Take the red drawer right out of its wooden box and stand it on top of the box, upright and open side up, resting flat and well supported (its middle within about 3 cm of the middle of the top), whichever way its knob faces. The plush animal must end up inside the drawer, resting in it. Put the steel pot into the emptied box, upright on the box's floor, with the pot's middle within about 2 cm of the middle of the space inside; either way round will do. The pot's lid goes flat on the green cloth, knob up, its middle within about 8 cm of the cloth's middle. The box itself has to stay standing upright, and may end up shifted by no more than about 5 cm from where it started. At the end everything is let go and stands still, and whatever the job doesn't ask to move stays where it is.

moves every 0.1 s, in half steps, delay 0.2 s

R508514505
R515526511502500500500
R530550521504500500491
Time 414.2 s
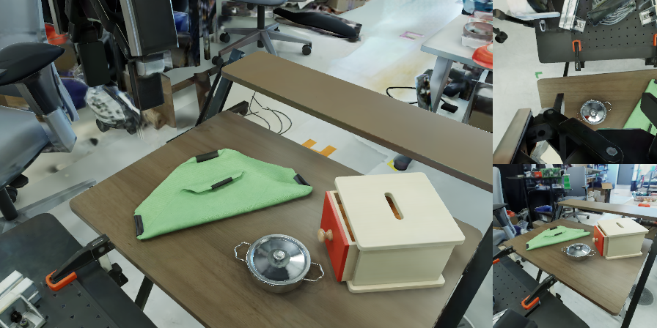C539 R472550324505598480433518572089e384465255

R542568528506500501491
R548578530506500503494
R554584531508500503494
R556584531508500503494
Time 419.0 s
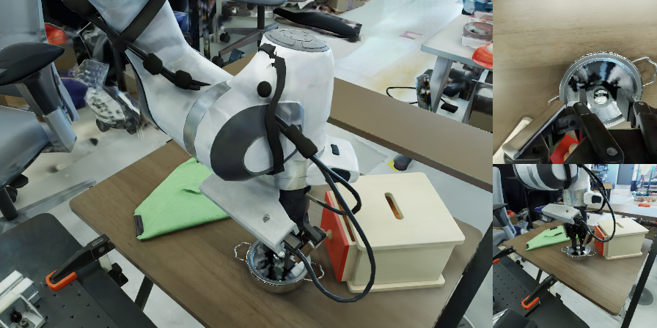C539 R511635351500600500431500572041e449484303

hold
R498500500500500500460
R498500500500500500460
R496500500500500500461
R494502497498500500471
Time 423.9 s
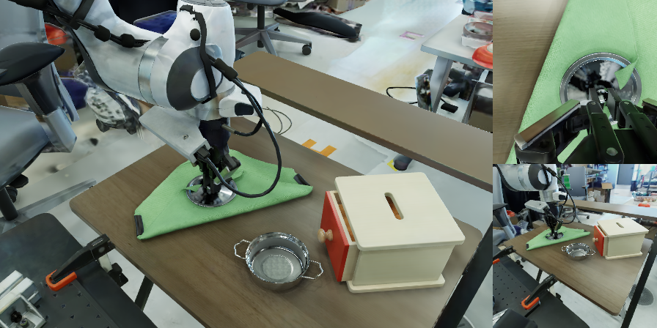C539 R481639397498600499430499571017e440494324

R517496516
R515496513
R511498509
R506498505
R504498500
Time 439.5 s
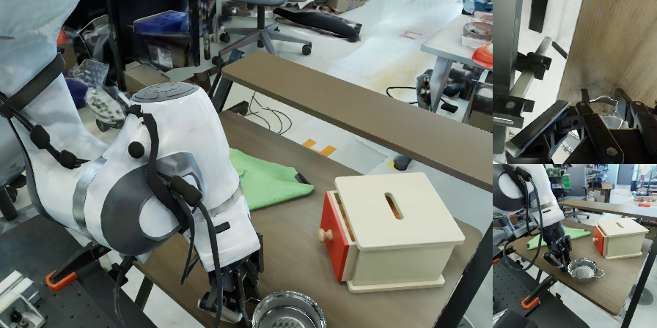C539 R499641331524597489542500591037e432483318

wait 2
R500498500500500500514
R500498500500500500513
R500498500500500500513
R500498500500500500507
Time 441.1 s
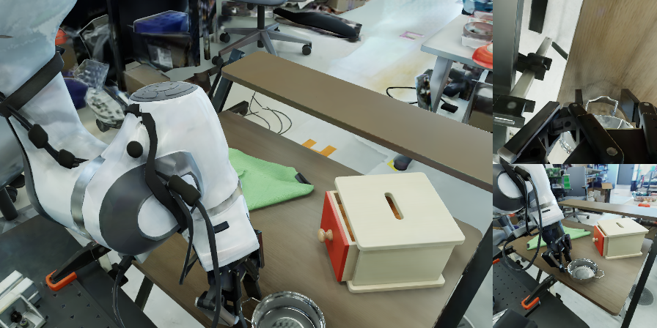C539 R498640331524597489542500591050e431483318

R504426547504486502500
R514438571508476503500
R525454584508470503500
R536474591508466503500
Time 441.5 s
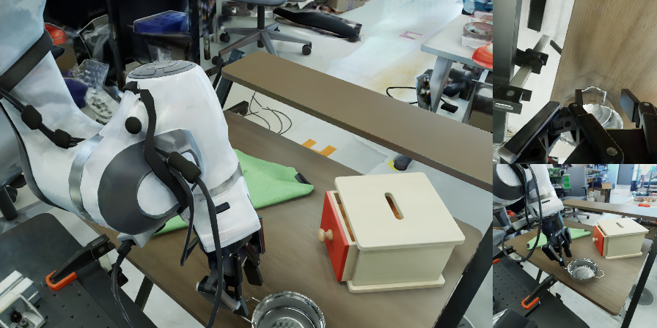C539 R499634335524597490540499592050e428479315

R534490567504474502500
R549494562506470503500
R561494564506464503500
R557494555506466503500
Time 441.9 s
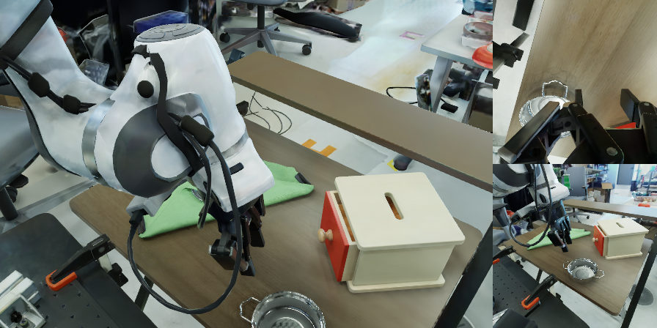C539 R501628346524597498527495596050e429477310

R574492549508462503500
R583492543510458503500
R569498534508466503500
R570514524506476503500
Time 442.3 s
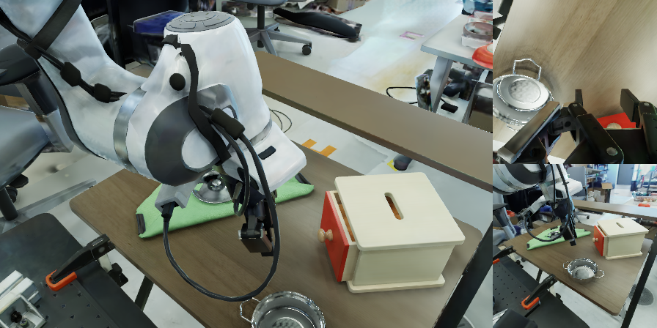C539 R508626353523597505510492599050e436477306

R562532523504484502500
R556544527504486502500
R552550527504490502500
R548550524504492504500
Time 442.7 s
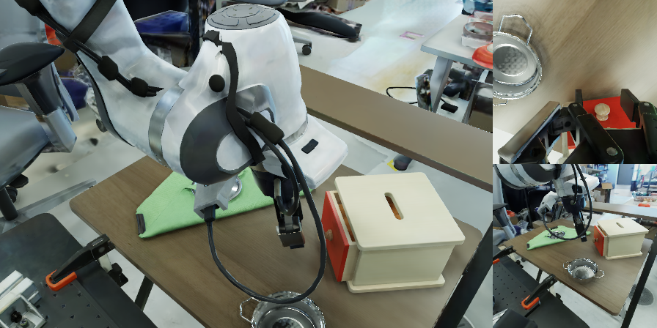C539 R517624355522597510498490599050e443479302

R540544522504494502500
R534538521504496502500
R530536519
R527534518
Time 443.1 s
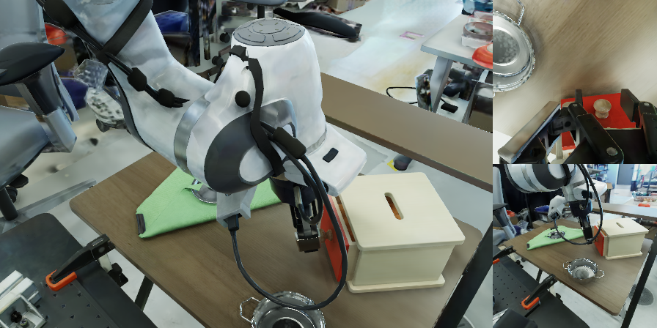C539 R522628356521597511495489599050e448483302

R527534518
R527536516
R525534516
R521530514
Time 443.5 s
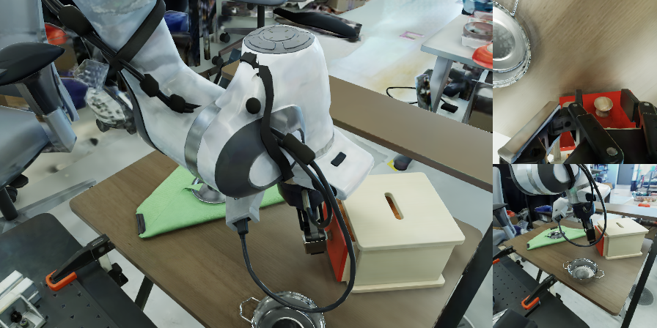C539 R525629356521597512494489599050e450485303

R517526516
R513524515
R511522515
R509522513
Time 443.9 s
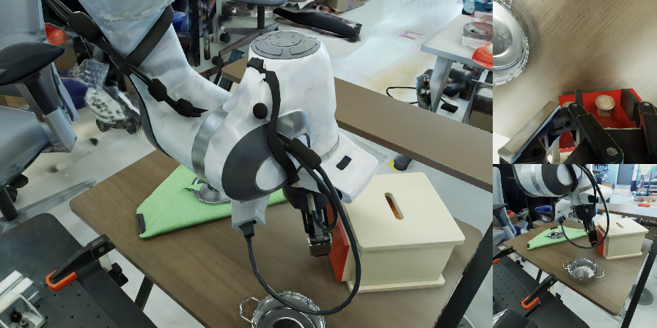C539 R526631357521597512494489599050e451486303

R509520511
R507516507
R506508505
R504502502
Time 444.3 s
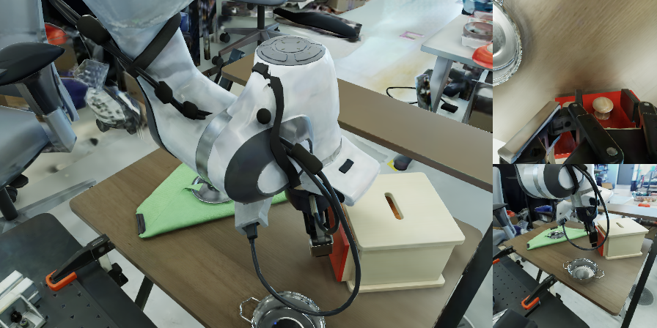C539 R527633358520597513494488599050e453488304

hold
R498494500
R498496500
R498496498
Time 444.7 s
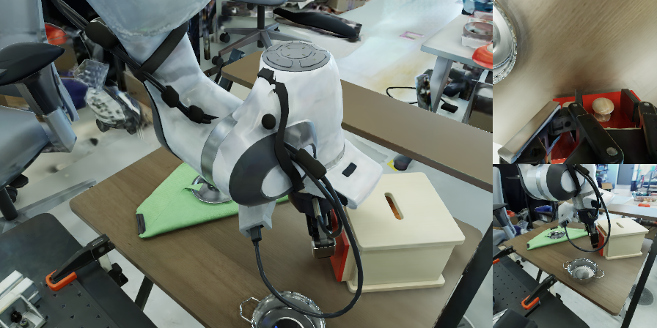C539 R528634358520597513494488599050e454489304

R498496498
R498496498
R498496498
R498496498
R498496498
R498496498
R498496498
R496496498
R496496498
R496498498
R496500498
R496500498
hold
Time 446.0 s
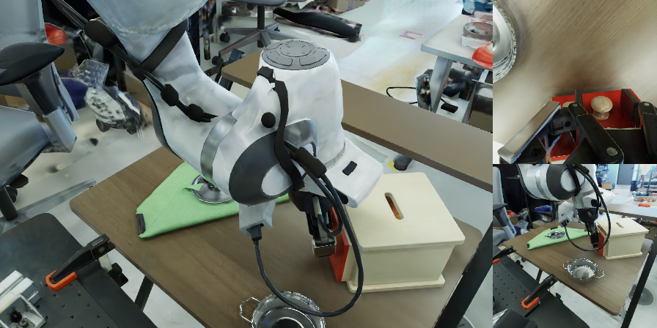C539 R528634359520597513494488599050e454489304

hold
hold
hold
hold
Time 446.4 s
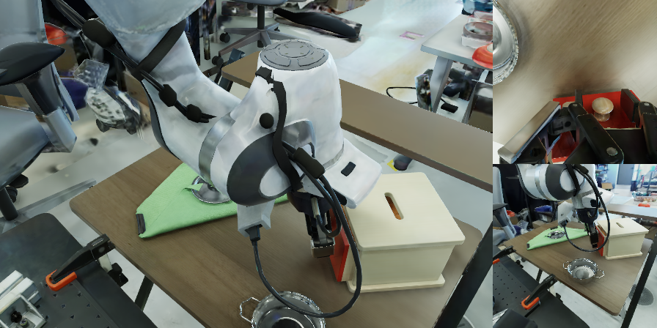C539 R527634358520597513494488599050e453488304

R500500500500500500460
R500500500500500500460
R500500500500500500460
R500500500500500500463
R500500500500500500473
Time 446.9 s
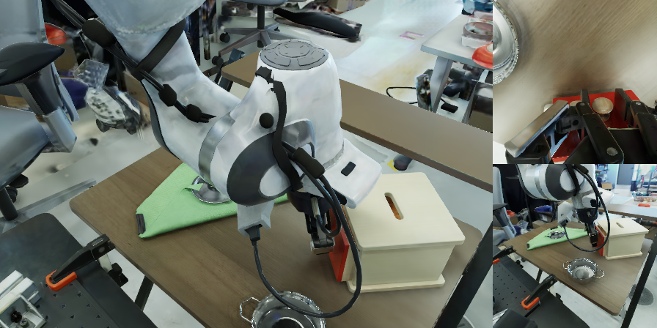C539 R527633358520597513494488599032e453488304

R500500500500500500476
R500500500500500500476
R500500500500500500476
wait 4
R486496499500500502490
R472492498499500506490
R450490496499500508490
R430488496499500508490
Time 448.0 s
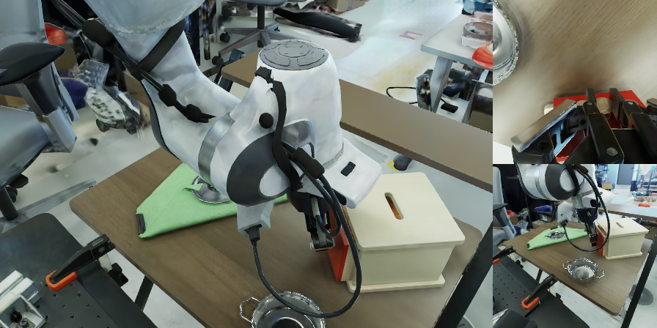C539 R527633358520597513494488599024e453488304

R418486495499500510490
R412484494499500510490
R412482494499502510490
R414478495499502510490
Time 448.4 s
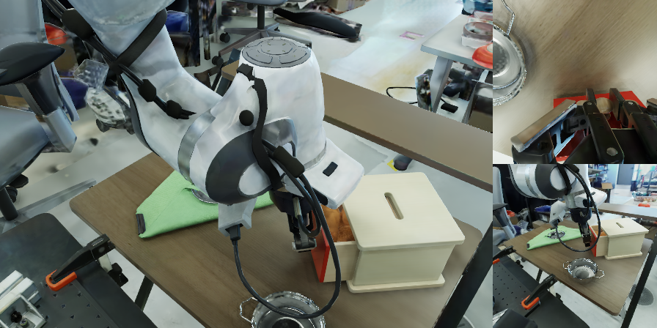C539 R519633357516598513493488599024e451485303

R414476497499502510490
R416472497499504510490
R414468497499504506490
R412462496500504504490
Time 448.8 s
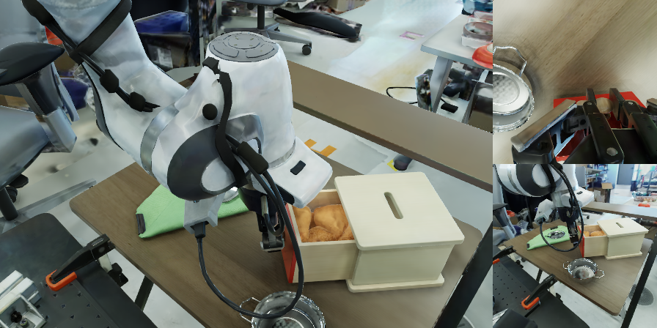C539 R507632356512598513493488599024e446481301

R426430498
R444400497500504498490
R468366497500504496490
R480342496501504494490
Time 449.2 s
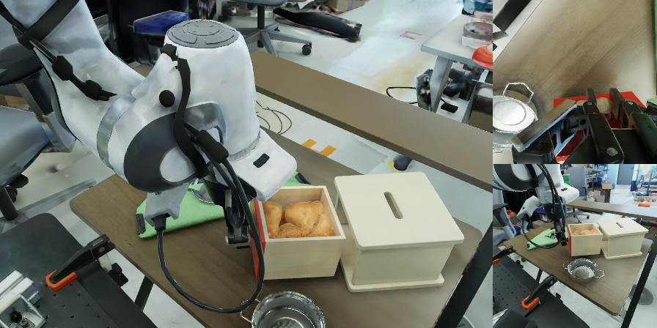C539 R495628356510599512493488599024e439476298

R500340496501504494490
R512348495501504494490
R543392496501506494490
R566432500498504496490
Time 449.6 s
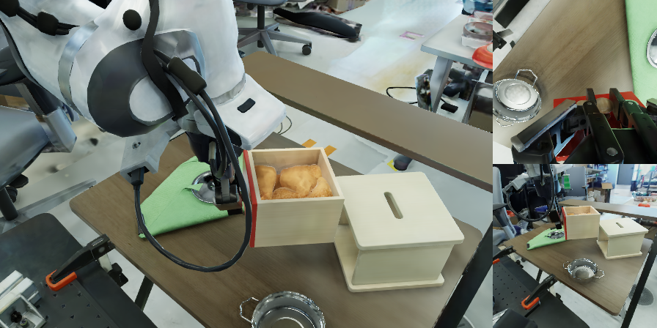C539 R494609357513598513492488599024e427467290

R576468501
R594492506
R607506511498500500490
R617516518
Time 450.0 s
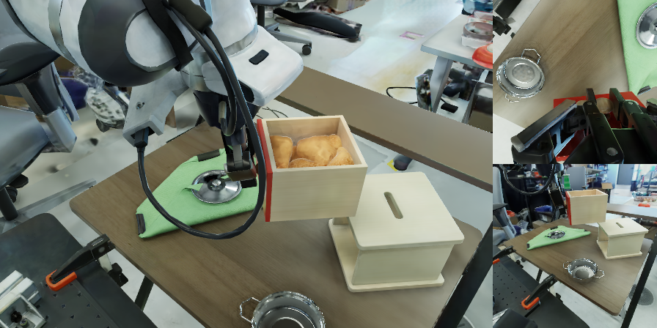C539 R500597356516598514494487599024e421464284

R623522521
R624524523496498500490
R622522523
R596518522
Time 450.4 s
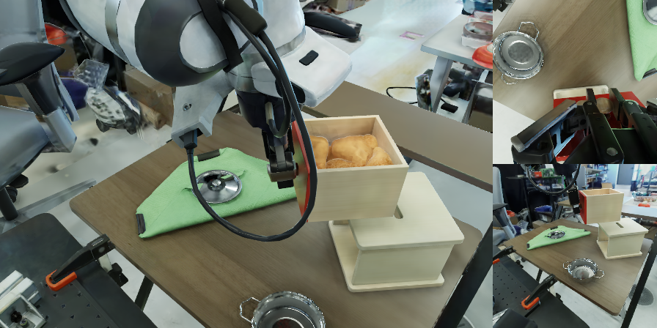C539 R513598356517597514495487599024e428467287

R587522520
R575526519
R571528516
R565528514500500500490
